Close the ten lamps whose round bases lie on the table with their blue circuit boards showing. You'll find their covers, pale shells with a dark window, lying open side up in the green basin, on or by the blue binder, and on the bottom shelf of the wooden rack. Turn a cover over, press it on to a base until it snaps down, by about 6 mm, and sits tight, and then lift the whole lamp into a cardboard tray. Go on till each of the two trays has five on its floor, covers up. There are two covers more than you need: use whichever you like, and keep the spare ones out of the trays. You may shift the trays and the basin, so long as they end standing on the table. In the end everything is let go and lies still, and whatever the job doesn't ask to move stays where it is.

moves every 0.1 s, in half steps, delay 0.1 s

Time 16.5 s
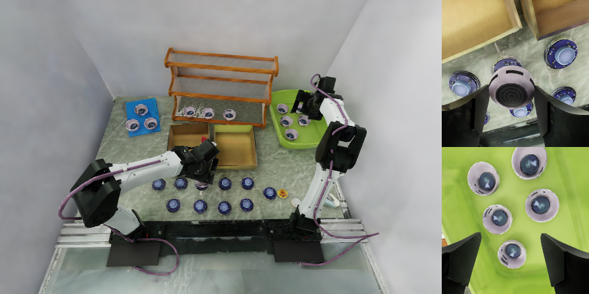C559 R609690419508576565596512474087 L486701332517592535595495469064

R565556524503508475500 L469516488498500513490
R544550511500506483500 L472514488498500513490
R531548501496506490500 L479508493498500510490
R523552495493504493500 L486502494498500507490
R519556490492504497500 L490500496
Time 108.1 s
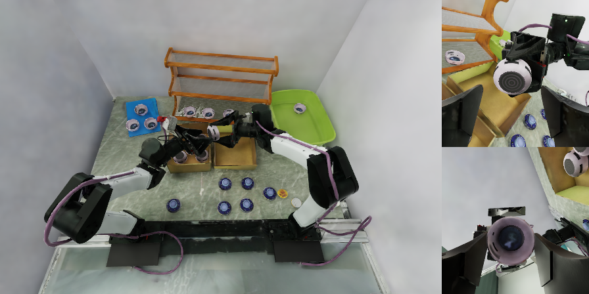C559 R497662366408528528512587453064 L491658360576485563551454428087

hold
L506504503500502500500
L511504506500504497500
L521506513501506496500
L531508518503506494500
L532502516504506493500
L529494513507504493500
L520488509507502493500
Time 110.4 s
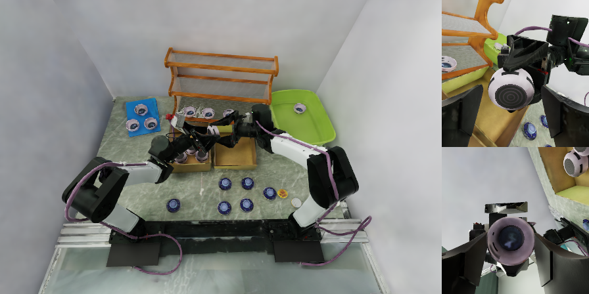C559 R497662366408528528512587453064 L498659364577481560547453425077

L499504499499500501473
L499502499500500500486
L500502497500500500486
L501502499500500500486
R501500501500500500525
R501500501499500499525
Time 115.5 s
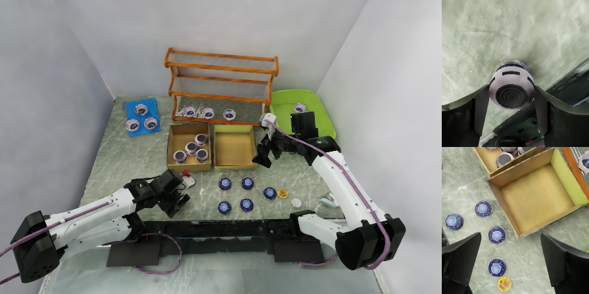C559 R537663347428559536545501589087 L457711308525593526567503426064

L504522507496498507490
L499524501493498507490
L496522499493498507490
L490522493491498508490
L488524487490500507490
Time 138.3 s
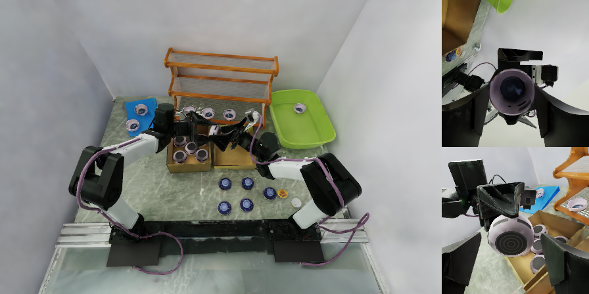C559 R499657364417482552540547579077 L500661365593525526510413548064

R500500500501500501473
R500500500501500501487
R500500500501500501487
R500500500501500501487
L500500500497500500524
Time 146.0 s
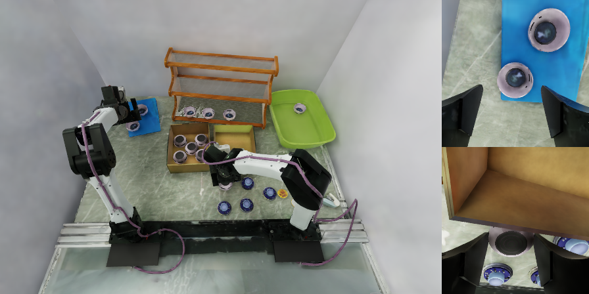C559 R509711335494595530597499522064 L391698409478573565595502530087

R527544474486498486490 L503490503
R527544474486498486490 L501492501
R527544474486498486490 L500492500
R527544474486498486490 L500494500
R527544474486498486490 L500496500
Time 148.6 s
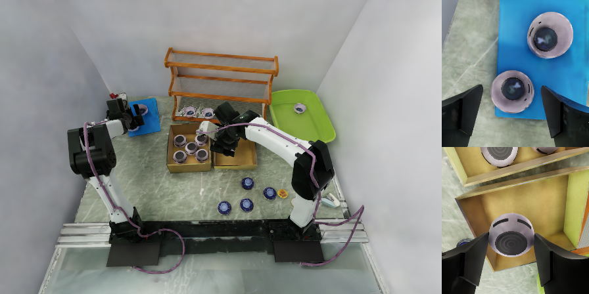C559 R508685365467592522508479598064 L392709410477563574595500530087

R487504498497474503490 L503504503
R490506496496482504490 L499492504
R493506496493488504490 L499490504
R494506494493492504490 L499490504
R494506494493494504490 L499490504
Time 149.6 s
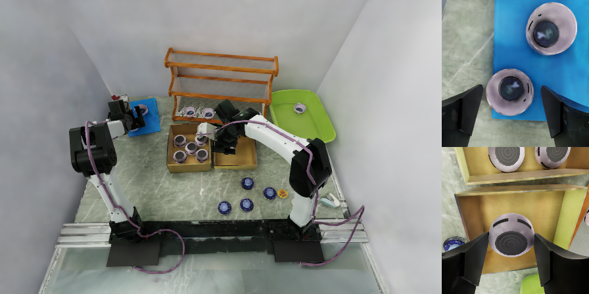C559 R507685364463591517499481598064 L392709411478563575596499529087

hold
hold
hold
R500508500499500499490 L499498499501500501463
R500516500497500497490 L499498499501500501463
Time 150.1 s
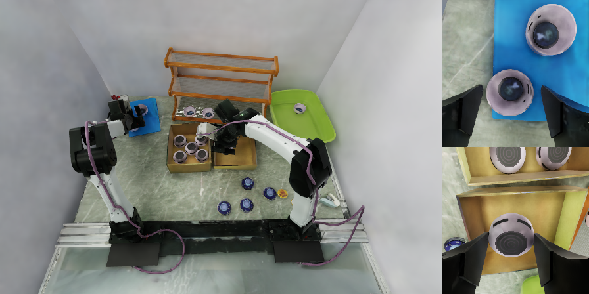C559 R507685364463591517499481598064 L392709411478563575596499529077

R500542500493500493490 L499498499500500500473
R499566501487500490490 L500498500500500500486
R494588500482500490490 L500498500500500500486
R489598500480500491490 L501498499500500500486
R483586500483500497490
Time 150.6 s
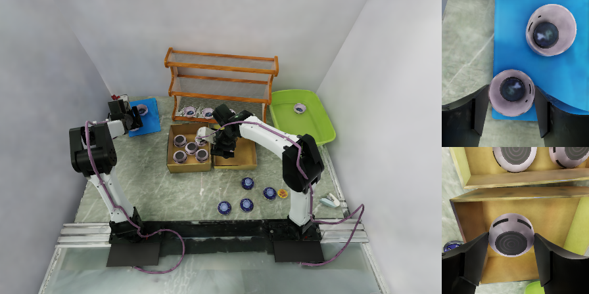C559 R507700364470595506497493600064 L392709411478563575596499529064

R480568500487500501490
R479542501491502505490
R482528501494502506490
R484518501497502506490
R487514501
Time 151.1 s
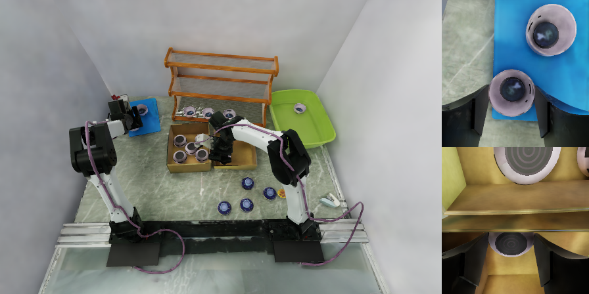C559 R505709363470595501496498600064 L392709411478563575596499529064

R492510500
R493508498
R496508496
R497508494
R499510493
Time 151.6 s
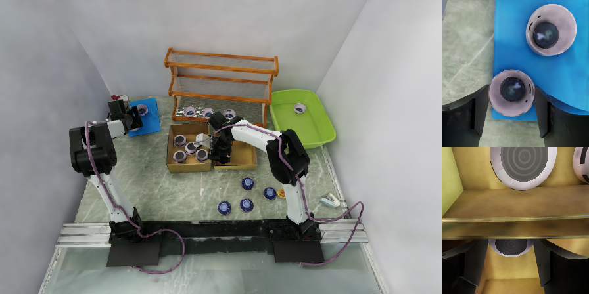C559 R504709364468595502496497600064 L392709411478563575596499529064

R499510493
R500510494
R502508493
R502506493
R502504493
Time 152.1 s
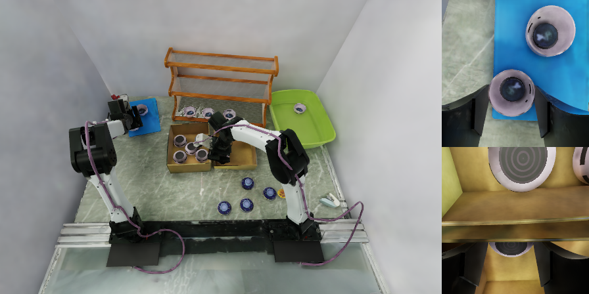C559 R503709364468595502498497600064 L392708411478562575596499529064

R503504494
R503504494
hold
hold
hold
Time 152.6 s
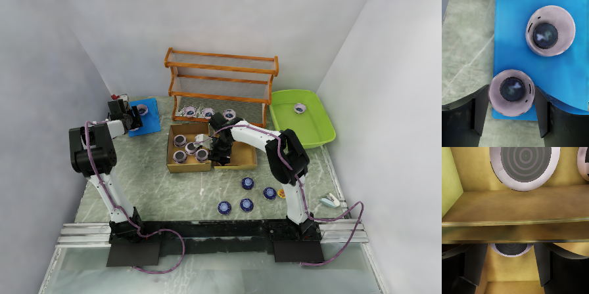C559 R504710364468595501498498600064 L392708411478562575596499529064

hold
R500500500497500500490 L500492500
R500504500 L500484500
R500506500 L506456497
R500510500 L510430499500500497490
R500508500499500499514 L537410489498502483490
R500510500499500499511 L563400484495504472490
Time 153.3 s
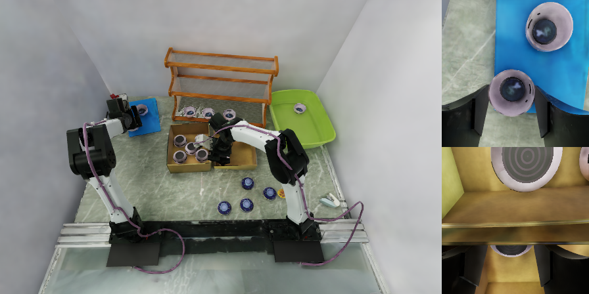C559 R504711363468595500498499600064 L393703409478565573595498530064

R499500501499500499509 L608414465485508453490
R499490501500500500500 L645436446476514437490
R499458501507500504500 L673456431469516424490
R500430503511500509500 L681468420463518419490
R499392501515504522500 L683468416462516414490
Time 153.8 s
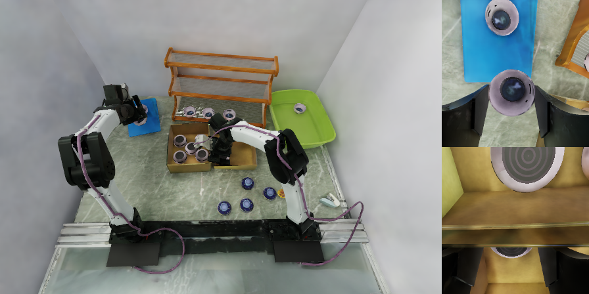C559 R504710363468595501498498600075 L419687399508574566591467526064

R501356501519510534500 L684458417462516414490
R504344496514522555500 L685448419465516414490
R507348499510532574500 L687440420466516413490
R507368499501540591513 L685436422468516412490
R500380500495544602513 L684440417465516412490
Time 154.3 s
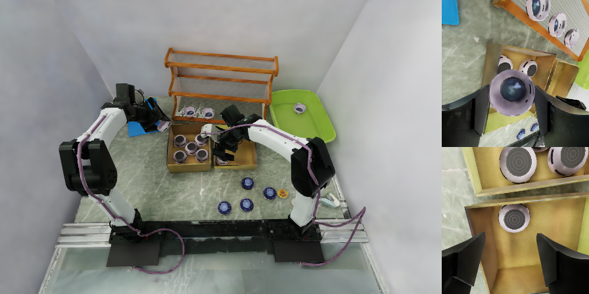C559 R508689361443582512513495599077 L448678387544572553571436528064

R489380503495546610510 L681448414462516412490
R482370504496546617500 L681446420462516412490
R480354508500546619500 L677438427466516410490
R481342512503546622500 L674428433471516412490
R483334517506546619500 L652426445475514419490
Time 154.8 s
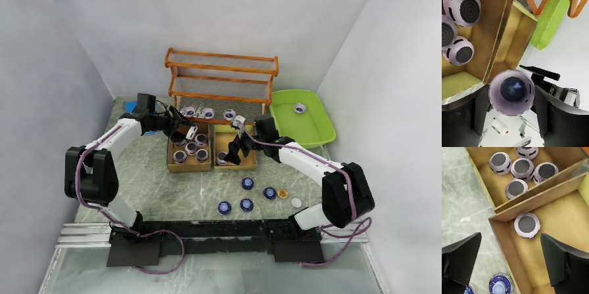C559 R511678357414540531542522588087 L481671370578552534537417542064

R487334518508546618500 L632426456480512427490
R483348522509542602500 L590434478488508445490
R480358528512538588500 L557446490494506459490
R474378533516530565500 L528460501499504473490
R472410532515520544500 L516478502502504484490
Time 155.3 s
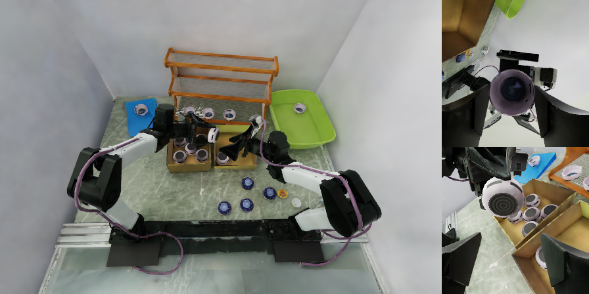C559 R507663358413497549542545579087 L499662364592529527513414549064

R484440529512516527500 L508494500500504492490
R492452527511514517500 L506502497500506494490
R497454523511512514500 L503506497499506496490
R500454520511510512500 L504508496500506497490
R498458518513510510500 L504510496
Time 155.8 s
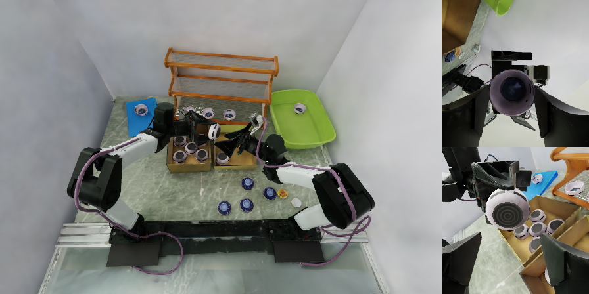C559 R505661360415491552542549577087 L499659365593525527509413548064

R498460518513508510500 L503512497
R498460518511508509500 L501514501
R498464516511506509500 L501514501
R500470511508506506500 L501510501
R500482506506504503500
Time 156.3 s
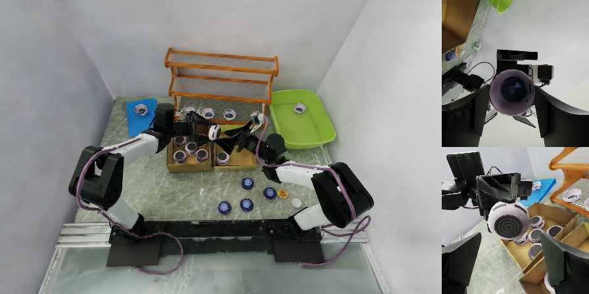C559 R505656362417486554542547578087 L500661364593525526510413549064

R499494501
hold
hold
hold
hold
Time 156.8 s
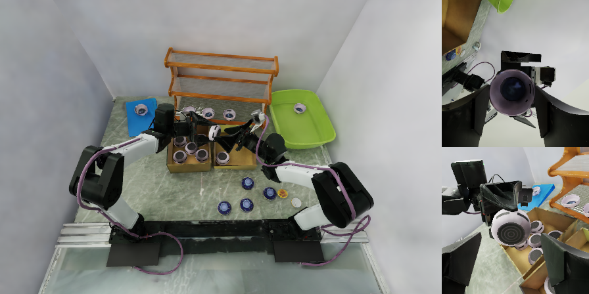C559 R505656362418485555543547577087 L500661364593525526510413549064

R496502501500498500500
R491504503501498501500
R481506507503498503500
R471510511501500504500
R470510512
R476504512
R487496510
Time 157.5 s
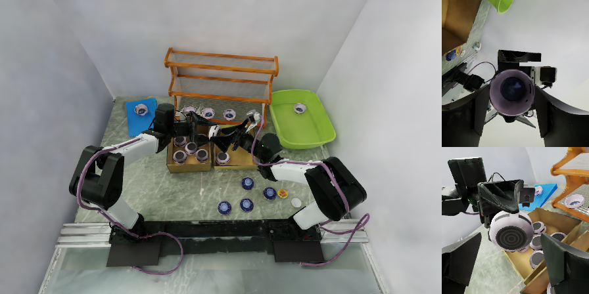C559 R500657363417484554542547578087 L500661364593525526510413549064

R494496508
R497500506
R499504504
R499504504
R499504501
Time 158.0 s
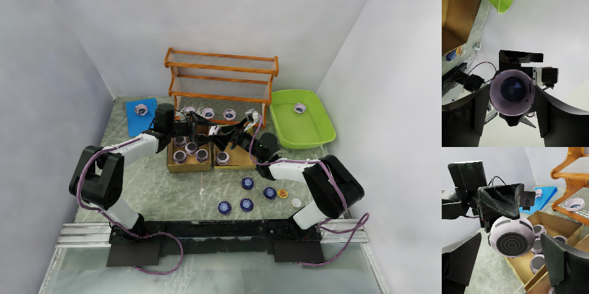C559 R499656364418483554542546578087 L500661364593525526510413549064

hold
hold
hold
hold
hold
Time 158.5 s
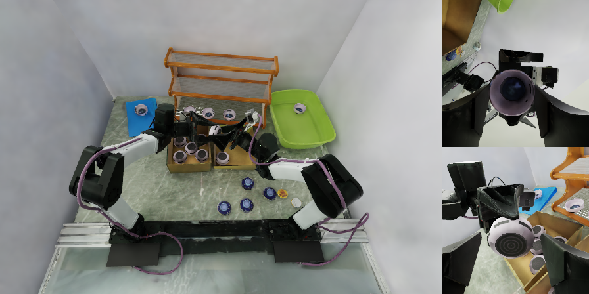C559 R499656364418482555542546578087 L500661364593525526510413549064

hold
R500504500500498500463
R500504500500498500463
R500504500500498500473
R500502497500498500487
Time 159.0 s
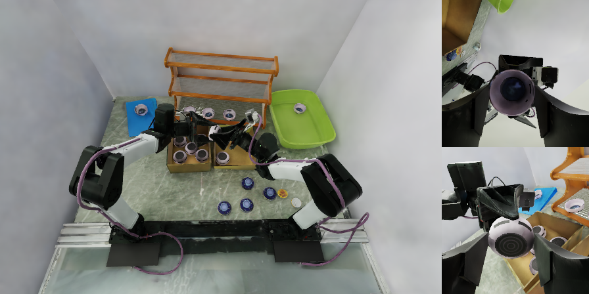C559 R499657365418482555542546578064 L500661364593525526510413549064

R500502497500498500487
R500502497500498500487
L500498500500500500524
L499498501500500500524
R511502495 L489500505500500500521
R521500491499502499490 L477502511
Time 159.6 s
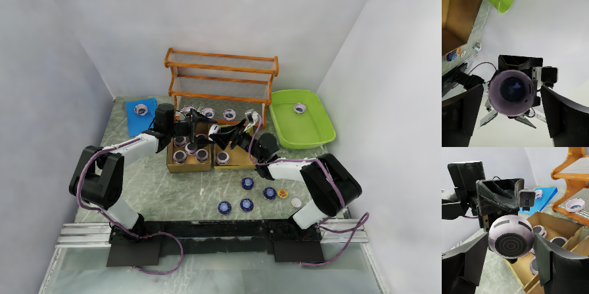C559 R499657364418482554541546579064 L499661365593526526510413549087

R543510475490506487490 L450510529504500510500
R563522462481510477490 L424516545508502520500
R583540448464518457490 L393530567516502537500
R590564441452524438490 L377548574519506551500
R592610437432532418490 L366570571519508565500
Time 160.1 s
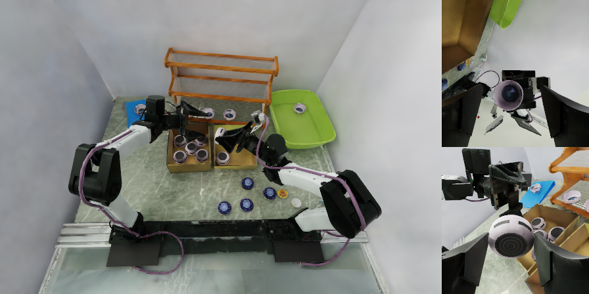C559 R509653355419496559550548572064 L483662380586537535523411539087

R597650434417538402490 L361584567517508572500
R603668431407542392490 L357592565517508578500
R615668415405542384490 L353592564517506581500
R631658399405542381490 L352590568518506582500
R642650394409542379490 L349586571518504582500
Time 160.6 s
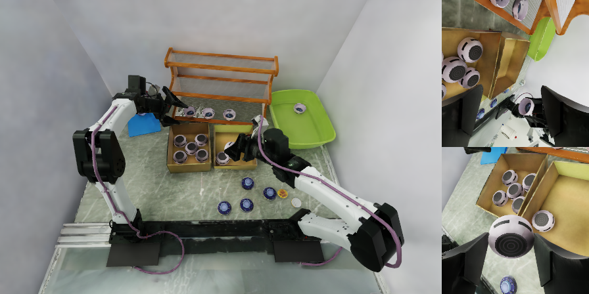C559 R518669348439550562579544542064 L459672396566562543556422527087

R638652401417538391490 L346582576518504582500
R629652406427534404490 L344578580521502582500
R606634426449524430490 L340574585521502582500
R577606448470516454490 L338570589522500581500
R552576467486510471490 L337564593525500581500
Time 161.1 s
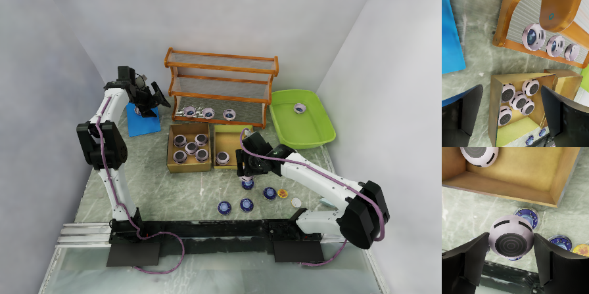C559 R532693337482590539598512517064 L431684414532578554587453517087

R540562475492506480490 L337562596525500581500
R526540486497504486490 L350552595527500574500
R520526492500502489490 L361540595528498570500
R520518492499502490490 L392524576524498554500
R523518489499502490490 L417510561520498541500
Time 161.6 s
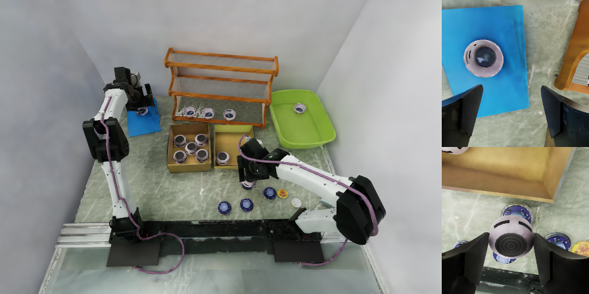C559 R534699335486592537598509515064 L406697428498577563599492513087

R523518486497502489490 L443496544516500529500
R524518485496502487490 L458490535515500519500
R524516485496502487490 L471492525511500512500
R524516485496502487490 L477498519507498507500
R524516485496502490490 L481500515506498506500
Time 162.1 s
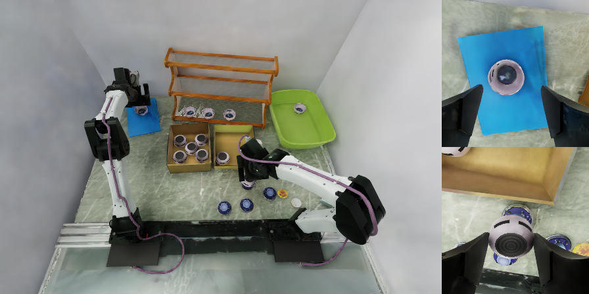C559 R535700335487592538599508514064 L402696432492574567599500511087

R520512486496500490490 L483502514506498503500
R514506489496500493490 L486504511
R506500494 L486504511
L489506508
L491506505
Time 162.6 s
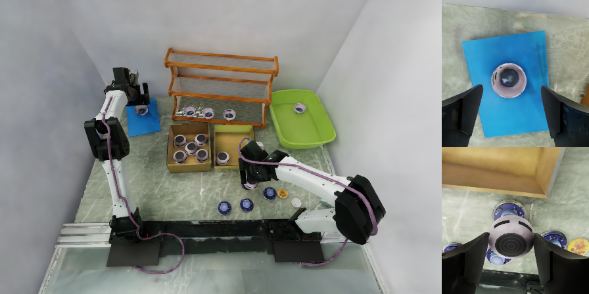C559 R537702333492593536599503514064 L400696433491572568599501512087

L496502504
R497496503 L499500501
R497496503 L500498500
R497496503
R497496503
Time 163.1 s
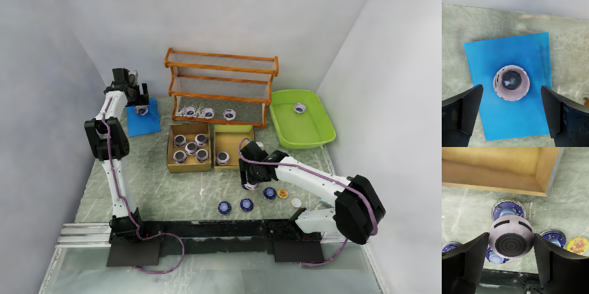C559 R537702333492593536599503514064 L400696434491572569599501512087

R496496504
R497496503
R496496504
R496496504
R497496503
R497496503
R497496503
R497498503
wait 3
R497502503 L501504499504500501500
R493506507 L499508499511500503500
R488514514503500503490 L499522499518500505500
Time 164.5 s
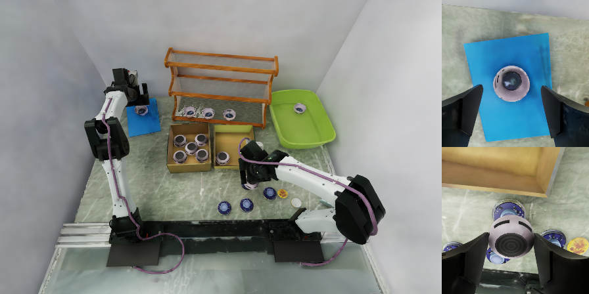C559 R537702334492593536599503514064 L400699433491572568599501512087

R481520521 L496512504527500508500
R477524525 L491486520532500508500
R478530524503498503490 L489470532535500508500
R486530517500500500490 L489460535530498508500
R490528510499498499490 L491464528523498506500
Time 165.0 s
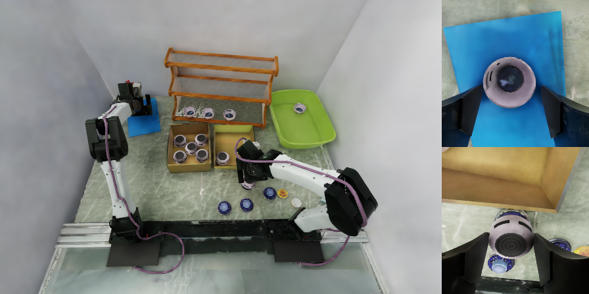C559 R535706336493593535599503514064 L400710432490568573599502512087

R496526504496498499490 L494468520517498503500
R499526501494498497490 L496476513511500503500
R500526497494498497490 L498482507507500502500
R501528496493498496490 L500484503
R506528489492498494490 L499486501
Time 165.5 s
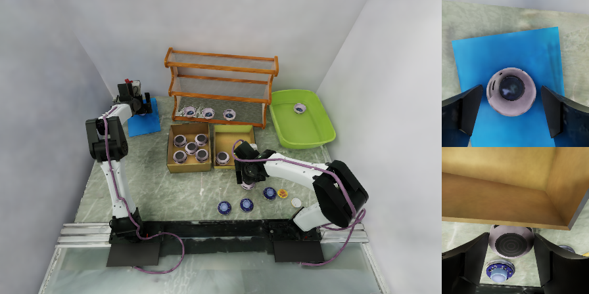C559 R535711336495595531599500514064 L399708434489564576599503512087

R512530483490498493490 L499486501
R516532479489498491490 L499486501
R522536474487500490490 L499486501
R520536472487498490490 L500488500
R522536471487498490490 L500488500
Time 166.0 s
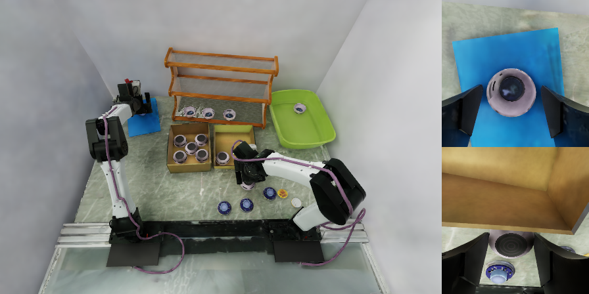C559 R535711336496595530599500514064 L399708435489563576599503512087

R522536471487498490490 L500486500
R522536474487498490490 L500482503
R522536474487498490490 L500482503
R520536472487498490490 L500488503
R520536472487498490490 L499494501
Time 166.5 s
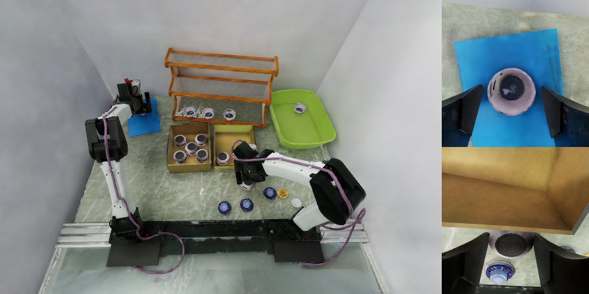C559 R535711336496595530599499514064 L399706435489562577599503512087

R522536471487498490490
R520536472487498490490 L500504500
R520536472487498490490 L500504500
R520536472487498490490 L500504500
R522536471487498490490 L500504500
R520536472487498490490 L500504500
R520536472487498490490 L500504500
R520536472487498490490 L500504500
R520536472487500490490 L500504500
R522536471487498490490 L500504500
R520536472487498490490 L500504500
R520536472487498490490
R520536472489498491490
R520536472489500491490
R520536472489498491490
R522536471487498490490
R520536472487498490490
R520536472489498491490
R520536472489500491490
R519528476490500493490 L500502500500500500463
R515520480494500494490 L500502500500500500463
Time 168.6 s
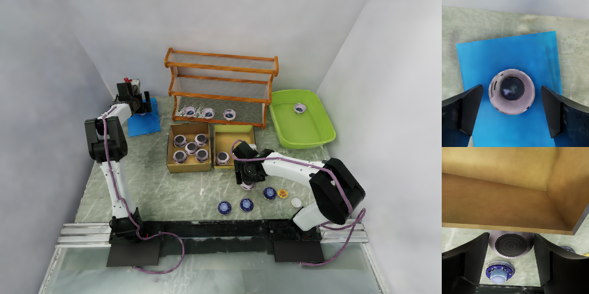C559 R535711336496595530599499514064 L399706435488562577599503512077

R510488485501496501490 L500502500500500500473
R506458489510494507490 L500502500500500500487
R504410490515478510490 L503502500500500500487
R504368487518464510490 L503500500500500500487
R499352496516440502490 L503486500
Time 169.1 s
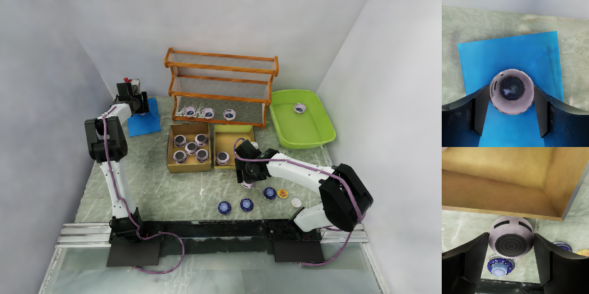C559 R534698337488592538598504522064 L399706435488562577599503513064

R493350507511422495490 L503472500
R481394535506408486490 L506442494499500499490
R473438553502402479490 L510412487499500496490
R459492590501398475490 L529392461497500489490
R443522613501396475490 L548378434496502482490
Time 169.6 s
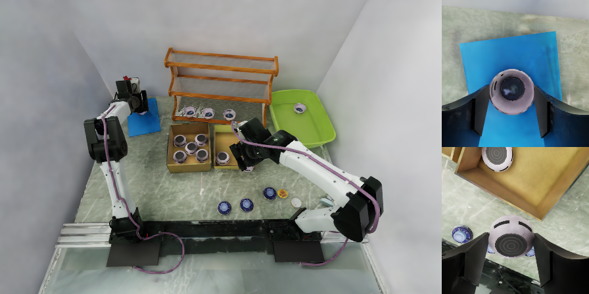C559 R527678347475590536579497562064 L399702433488565575599503513064

R429530632503392480490 L576376400493502473490
R422524641507392487490 L599396372488504464490
R422516638509396492490 L616426352481504457490
R428512630509400492490 L629448348477506453490
R444510598506414492490 L630458344474506450490
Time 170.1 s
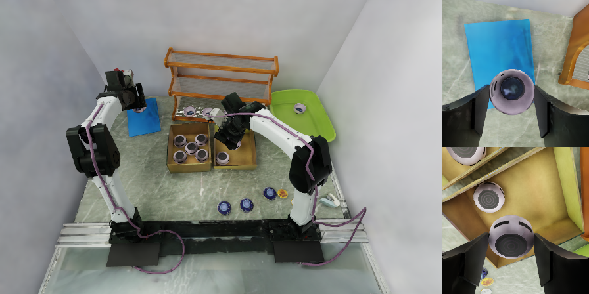C559 R510685379468592523527486595064 L413678411500568573598487512064

R460512569502428493490 L626458343473506451490
R482510528497448494490 L618456348474504453490
R494504508494464497490 L613456355475504454490
R501502496493476498490 L596472380477504461490
R503500494494486500490 L578488403477502467490
